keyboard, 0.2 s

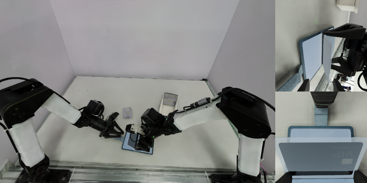R 16 645 368, -55 83 10, 17 -1 99, 84. L -81 615 387, 87 47 -16, 47 -88 -8, 33. Camera 664, 1 65 76, 100 -2 0

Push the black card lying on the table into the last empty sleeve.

R> x7 L> d1 r1 w1
